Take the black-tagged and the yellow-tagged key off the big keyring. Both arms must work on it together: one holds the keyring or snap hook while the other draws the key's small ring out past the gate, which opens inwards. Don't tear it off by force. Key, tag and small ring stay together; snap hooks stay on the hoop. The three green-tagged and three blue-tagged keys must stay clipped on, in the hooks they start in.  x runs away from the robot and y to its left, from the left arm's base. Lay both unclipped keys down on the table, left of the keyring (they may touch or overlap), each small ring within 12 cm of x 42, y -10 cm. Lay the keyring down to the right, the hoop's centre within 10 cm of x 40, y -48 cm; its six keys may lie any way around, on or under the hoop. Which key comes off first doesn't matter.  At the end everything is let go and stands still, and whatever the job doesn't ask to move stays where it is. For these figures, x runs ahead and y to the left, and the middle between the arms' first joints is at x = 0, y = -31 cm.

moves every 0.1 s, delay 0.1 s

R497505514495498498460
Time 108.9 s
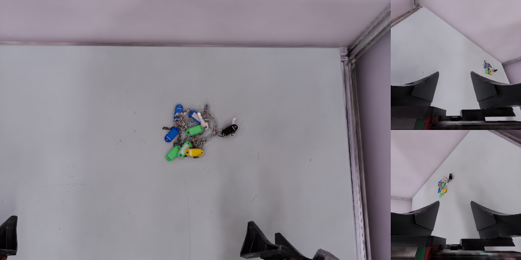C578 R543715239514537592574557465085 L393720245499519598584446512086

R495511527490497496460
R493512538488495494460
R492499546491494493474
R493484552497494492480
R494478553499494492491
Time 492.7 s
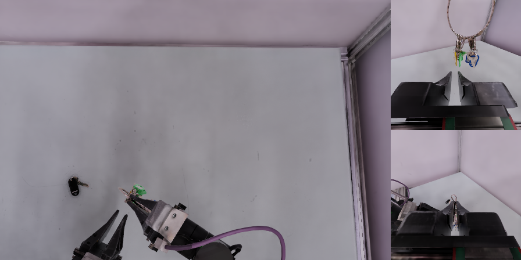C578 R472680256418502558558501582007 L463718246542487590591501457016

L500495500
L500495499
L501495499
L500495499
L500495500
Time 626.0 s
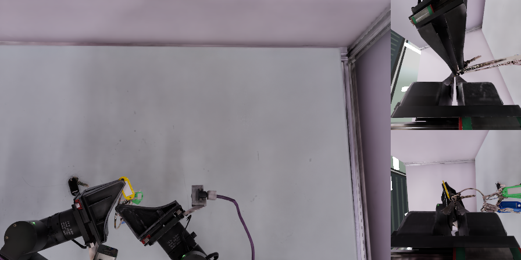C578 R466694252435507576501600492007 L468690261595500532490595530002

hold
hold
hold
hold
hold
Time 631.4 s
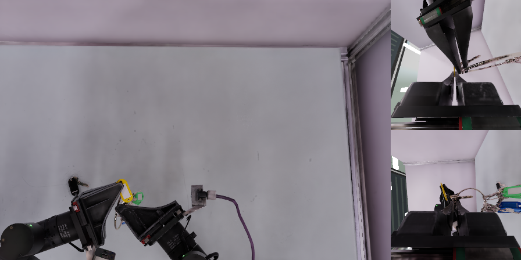C578 R466694252435507575502600492007 L468688259595501532489595529002

L498488501
L498488501
L498488501
L499489501
L499491501
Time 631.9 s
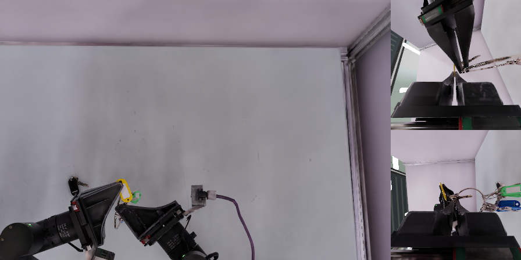C578 R466694252435507575501600492007 L467688259595502532489595528002

L500491501503500498499
L499491500503500498499
L499492500503500498499
L500492500503500498499
L500492500503500498499
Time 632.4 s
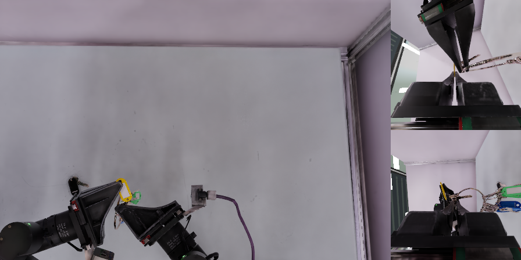C578 R466694252434507575501600492007 L467687260595502532489595528002

L500493500503500499499
L500493500
L500494500
R500502500 L500495500
R500503500 L500495500
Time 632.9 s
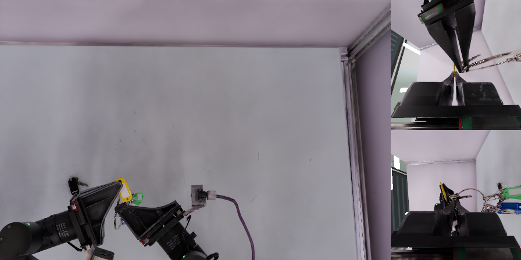C578 R466693252434506575501600493007 L467687260595501532489595529002

R500503500 L500495500
R500503500 L500496500
R500503500 L500496500
R500503500 L500496500
R500503500 L500496500
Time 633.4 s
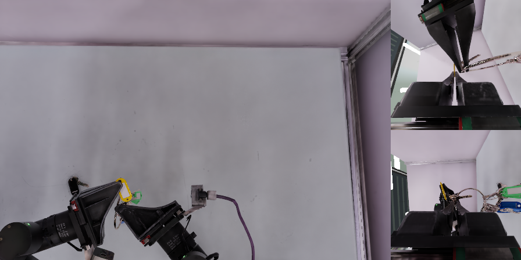C578 R466693252435506575501600493007 L467687260595501532489595529002

R500502500 L500496500
R500502500 L500496500
R500503500 L500496500
R500502500 L500496500
R500503500 L500496500
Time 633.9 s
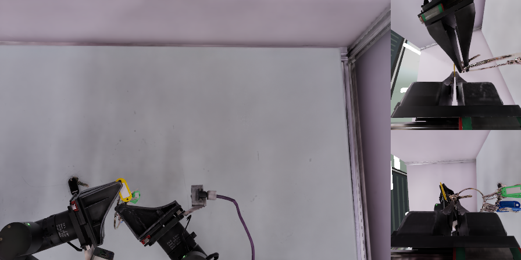C578 R466693252435506575501600493007 L467687260595501532489595529002

R500502500 L500496500
R500502500 L500497500
R500502500 L500497500
R500503500 L500497500
R500503500 L500497500
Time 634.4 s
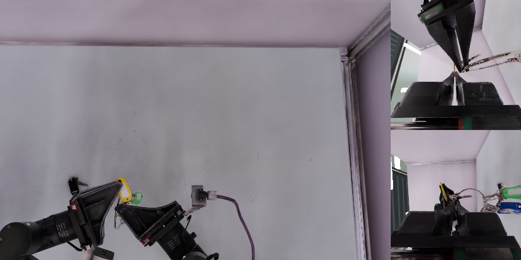C578 R466693252435506576501600493007 L467687260595501532489595529002

R500503500 L500498500
R500503500 L500498500
R500503500 L500498500
R500503501 L499498500
R500503501 L500498500
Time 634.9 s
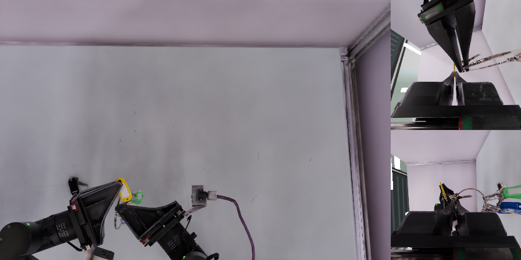C578 R466693252435506576501600493007 L467687260595501532489595529002

R500503501 L500498500
R500503501 L500498500
R500502501 L500498500
R499502500 L500498500
R499502500 L500498500
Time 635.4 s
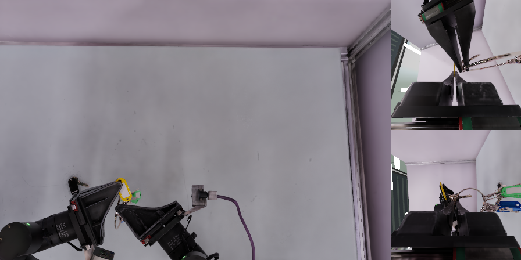C578 R466693252435506576501600493007 L467687260595501532489595529002

R500502500
R499502500
R499502500
R499502500
R499502500
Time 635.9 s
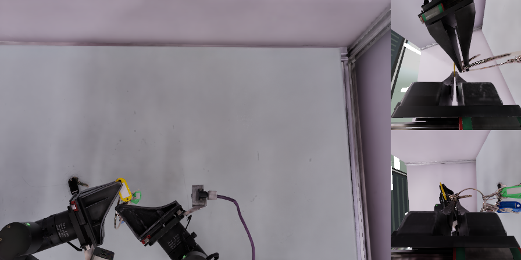C578 R466693252435506576501600493007 L467686260595501532489595530002

R499503500
R500502500
R500503500
R499503500
R500502500
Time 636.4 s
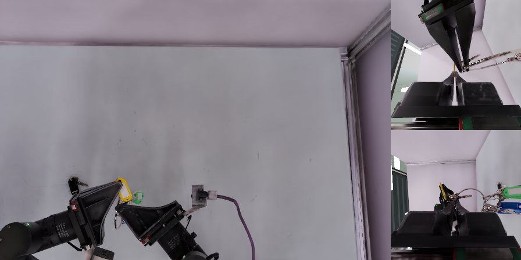C578 R466693252435506576501600493007 L467686260595501532489595530002

R500502500
R500502500
R500502500
R500502500
R500502500
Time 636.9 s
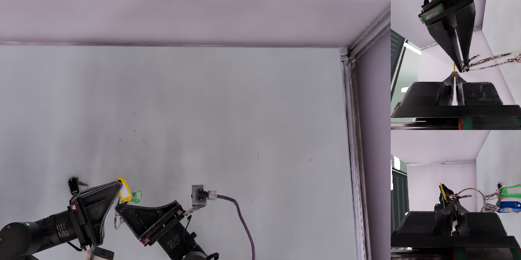C578 R466693252435506576501600493007 L467686260595501532489595530002

R500502500
R500502500
R500502500
hold
hold
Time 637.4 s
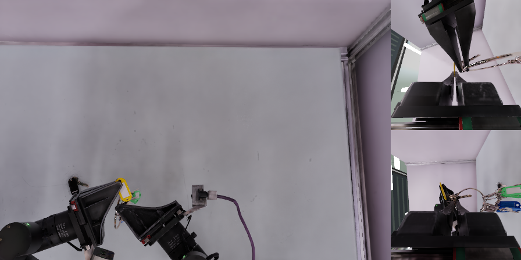C578 R466693252435506576501600493007 L467686260595501532489595530002

hold
hold
hold
hold
hold
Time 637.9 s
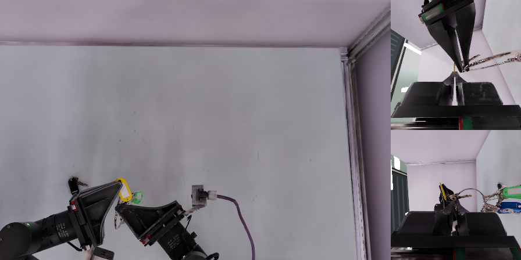C578 R466693252435506576501600493007 L467686260595501532489595530002

hold
hold
hold
hold
hold
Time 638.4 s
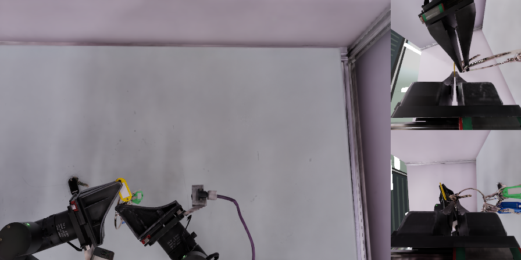C578 R466693252435506576501600493007 L467686260595501532489595530002

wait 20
R500501500500500499507
hold
hold
hold
hold
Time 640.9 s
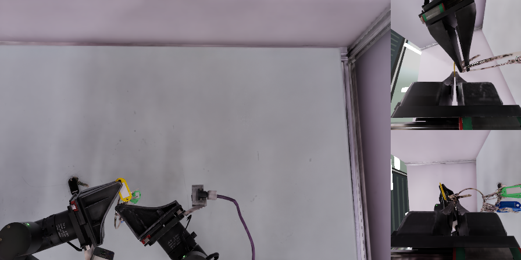C578 R466693252435506576501600493007 L467686260595500532489595530002

hold
hold
hold
hold
L499498500
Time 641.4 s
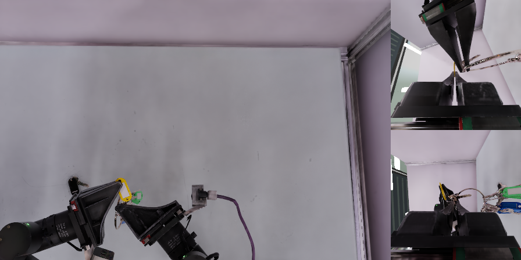C578 R466693252435506576501600493007 L467686260595500532489595530002

L499497499
L498495499
L498493499
L497492498
L496492498
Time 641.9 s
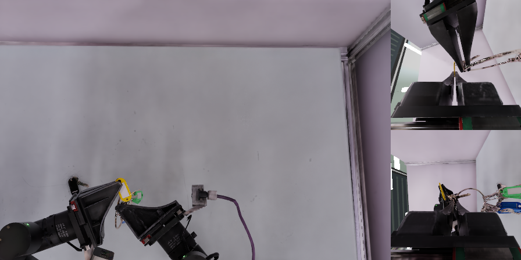C578 R466693252435506576501600493007 L467686260595500532490595530002

L497493498
L497494498
L498494498
L498494498
L498494498
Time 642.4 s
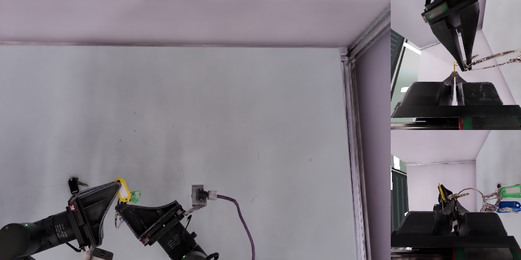C578 R466693252435506576501600493007 L467685259595501532489595529002

L498494498
L499495499
L499496500
L500497500
L500497500
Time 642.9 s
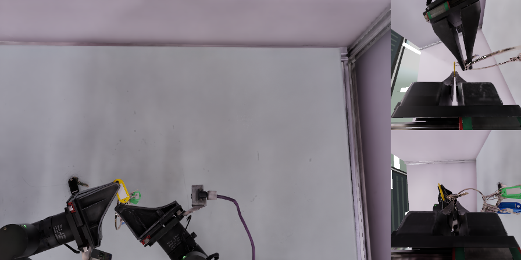C578 R466693252435506575501600494007 L467685259595501532489595529002

L500497500
L500498500
L500498500
R500502500
R500502500
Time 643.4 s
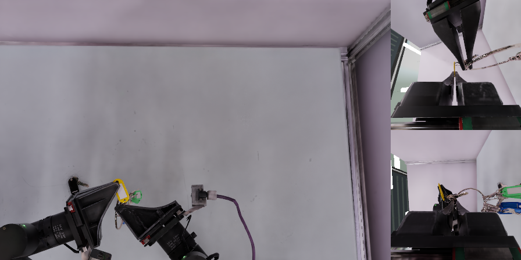C578 R466693252435505575501600494007 L466685259595501532489595529002

R500502500
R500502500
hold
R500502500
R500502500
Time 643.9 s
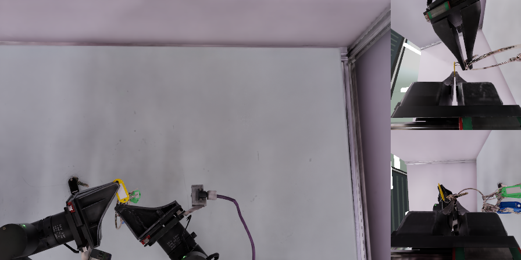C578 R466693252435505575501600494007 L466685259595501532489595529002

R500502500
hold
R501502501
R501502501
hold
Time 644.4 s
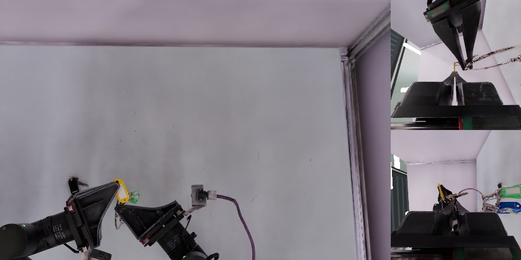C578 R466693252435505575501600494007 L466685259595501532489595529002

hold
hold
hold
hold
hold
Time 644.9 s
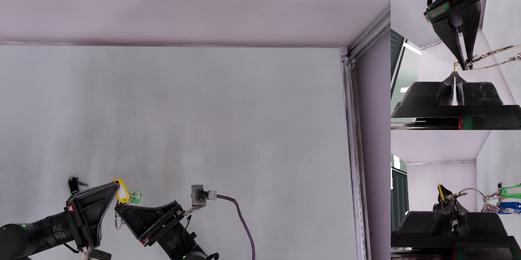C578 R466693252435505575501600494007 L466685259595501532489595529002

hold
hold
hold
hold
hold
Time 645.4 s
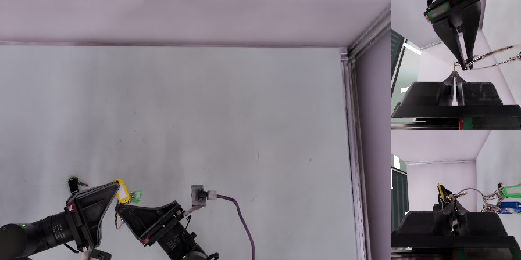C578 R466693252435505575501600494007 L466685259595501532489595529002

hold
hold
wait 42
R499501500497500503500 L498498499
R499501499495500506500 L496499498
R499500499493500508500 L495499496
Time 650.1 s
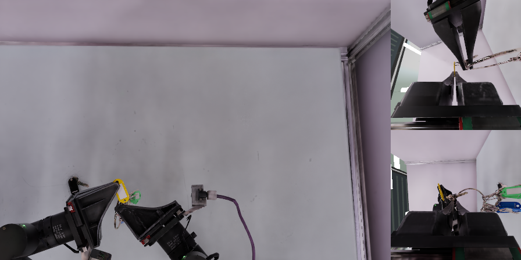C578 R466693252435506575501600494007 L466684259595501532489595529002

R500500500491501510500 L493500495
R500501500490501511500 L492502494
R500501500490501511500 L491503493
R501502501490501512500 L490505492
R501502501490502512500 L490507491
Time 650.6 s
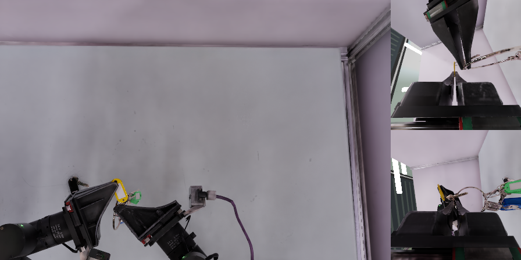C578 R465692252434505575491598485007 L466684259595500532490595530002

R502503502489502512500 L489509491
R502504501489502511500 L489512491
R504505503491503509500 L491512492
R503506502493502506500 L492513493
R504507503495503504500 L493513494
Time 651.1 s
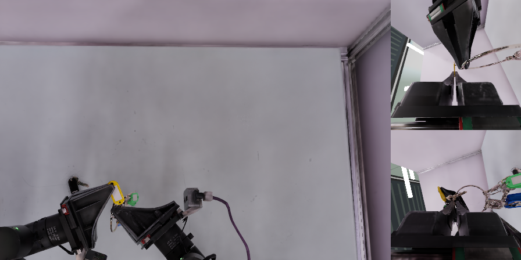C578 R464690251432505573481595476007 L464683258595499531491594532002

R504507503497503503500 L493513495497499501499
R504507503497503502500 L493514495497499501499
R504507503497503502500 L493514495497499501499
R505507503497503502500 L495513495497500501499
R506505503498503502500 L498511497497500501499
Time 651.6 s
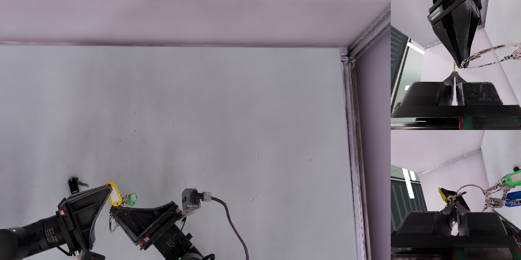C578 R464691251432505573480594474007 L463683258595498532491594532002

R506503504499503501500 L500508498
R506500505500503501500 L500504499
R505498505501503501500 L500502499
R505497505501503501500
R505498505501503500500
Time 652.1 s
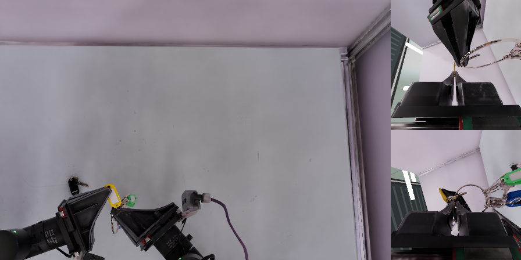C578 R464693250431506572479594472007 L462686257595500532490595531002

R504498504501503500500
R504498504
R504498504
R504498504
R503498503
R503498503
R503498503
R503498503
R503498503
R503498503
R503498503
R503498503
R503498503
R503498503
R503498503 L500501499
R503498503 L498501499
R503498503 L497501498
R503498502 L496501498
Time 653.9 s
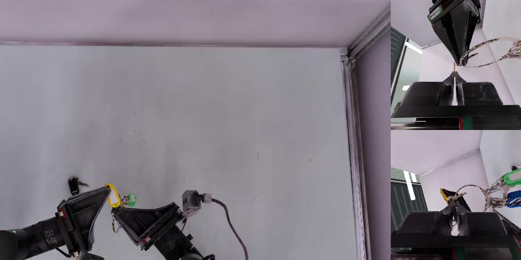C578 R464693250432506573478594472007 L462686257595500533490595530002

R503498502 L495501498
R503498502 L495500498
R503498503 L496499498
R503498503 L497499499
R503498503 L498499499
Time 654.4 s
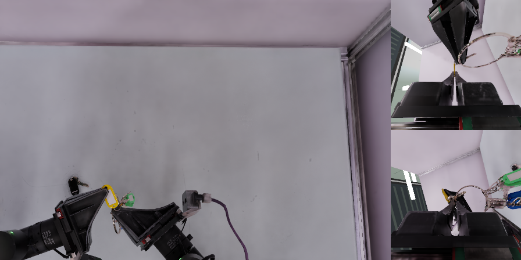C578 R464692250432506573478594472007 L461686256595500532490595530002

R503499503 L498499500
R503499503 L498499500
R503499503 L498499500
R503499503 L498499500
R503499503 L498499500
R503499503 L498499500
R503499503 L498499500
R503499503 L498499500
R503499503 L498499500
R503499503 L498499500
R503499503501502500504 L498499500
R503499503 L498499500
R503499503 L498499500
R503499503
R503499504
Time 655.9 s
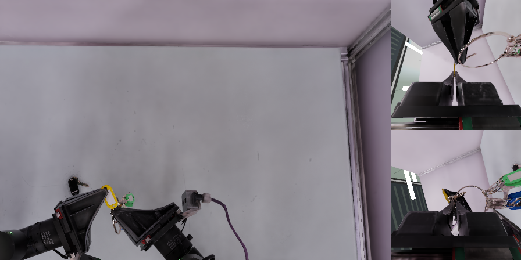C578 R464692250432505573478594472007 L461686256595500532490595530002

R503500504
R503500503
R503500504
R503500504
R503500504
R499490499503500502500 L500509503496499502499
R486455489512493509500 L504536512487498506499
R483438488517491513500 L506548518483497508499
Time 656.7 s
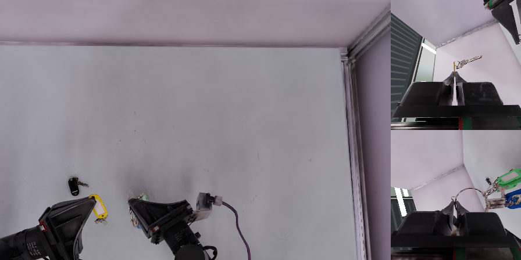C578 R470709254442526577486591460007 L459673252595488528498590545002

R485438489517491513500 L505546516483497508499
R486441491516492513500 L503537511486498507499
R489449494515494511500 L501526507489498505499
R494463496512496509500 L501518504492498504499
R498478498508499506500 L501515503494499503499
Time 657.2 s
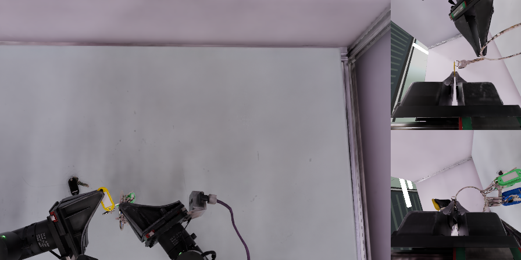C578 R466698252436514575482593467007 L460682255595495530493593536002

R500488500505500504500 L501511501495500502499
R501493501503501502500 L501506500497500501499
R501498501 L501503499
R501501501
R501503501
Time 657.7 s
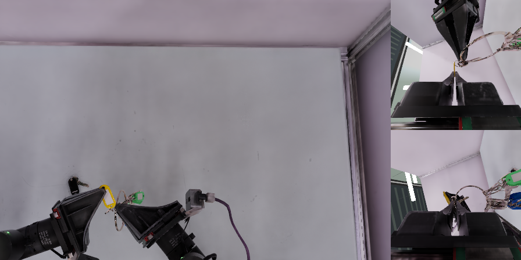C578 R466692252434506575478594473007 L460685256595499532490595530002

R501505501
R500505501 L500498499
R500505501
R500504500
R500504501
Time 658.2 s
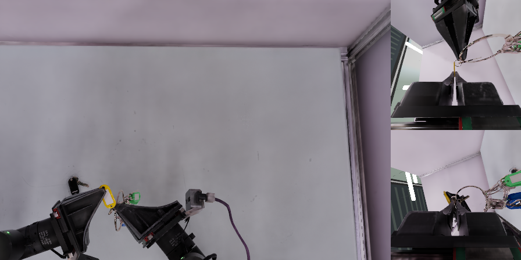C578 R466692252434506575478594474007 L460685256595499532490595530002

R500504501
R500504500
R500504500
R500504501
R502504502 L495497497
R503504504 L490495496
R505503505501499493500 L485495495
R505503506504497486500 L480496495
R506502506507496481500 L473504497496497503499
R508496505510496479500 L470513499490494506499
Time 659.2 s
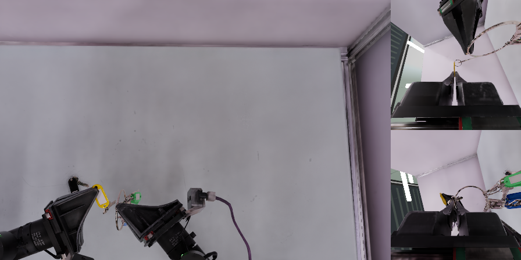C578 R466695253434510575485595474007 L456683257594498534491594532002

R509495502512495478500 L466523503485491508499
R509498500512494477500 L464532507483489509499
R507500500509495482500 L473533506486492508499
R507504500508495482500 L476539510485491509499
R507505499508495481500 L476541511485490509499
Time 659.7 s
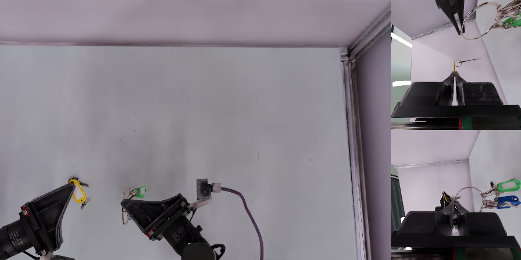C578 R469695254434518573510598485007 L445686259590507544483597519002

R509504500510495479500 L476545515484487510499
R511501501512495478500 L477547518483486510498
R511501501512495478500 L481551521483486511499
R511503501512494477500 L483554524483486511499
R509502501509496483500 L486540520488489509499
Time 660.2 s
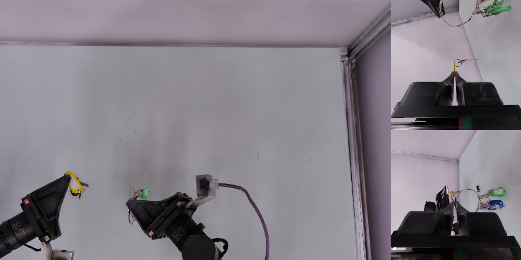C578 R471699255435526572532594494007 L439698263583522552474597500002

R509502501509496483500 L487533521490489508499
R509501501509496482500 L488529522491488507499
R509498501508496486500 L491521519493490506499
R509497502509496484500 L490527518490489506499
R510499502510496482500 L489529518489488507499
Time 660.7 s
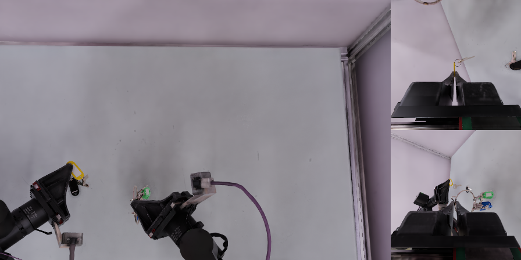C578 R473702255438534570554584506007 L434715271571539559466592480002

R510501503511496479500 L489531519487487507499
R510502503512496478500 L488535516485486508499
R511505503512496477500 L487535512484486508499
R513508504512497476500 L486533510484485509499
R513509504512497476500 L485531510484485509499
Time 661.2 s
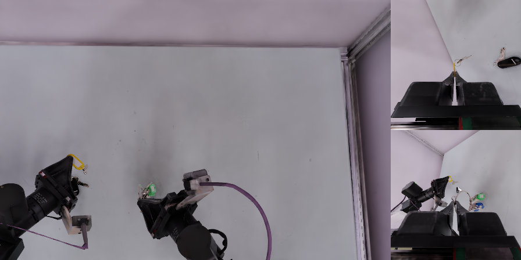C578 R476704256443540571571568519007 L430726277557554562463584461002

R513510504512496476500 L484530508484485509499
R518512508512496475500 L482528507483485509499
R524513512512496475500 L480526506483485509499
R530516517512496475500 L480524506487489507499
R535519520511496475500 L480524505491493504499
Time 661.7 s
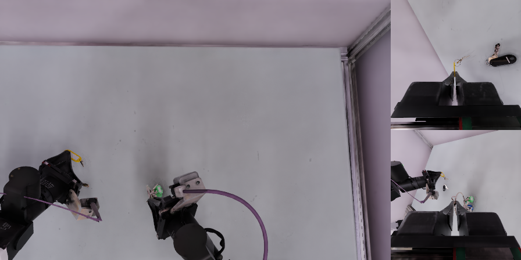C578 R480709256449545573584545531007 L426735281542568560463573443002

R540524523511497475500 L480526504494497503499
R540529522510497474500 L481524506496498502499
R538534519510496474500 L482522507
R537540517509496474500 L486521507
R538545515505497480500 L490518507
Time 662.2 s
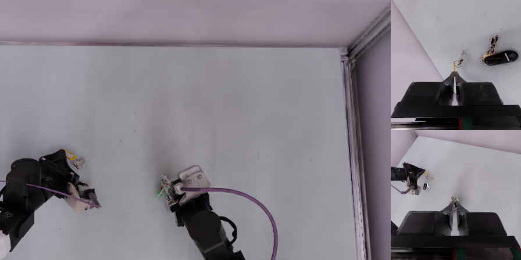C578 R493713265458546578590512541007 L419744283534574557465567434002

R538546514502499486500 L493517506501503500499
R535543513500500493500 L495516504500504499499
R530540511500499496500 L496516502500504499499
R523538508 L498514498499504499499
R521544504497497499500 L499511497499504500499
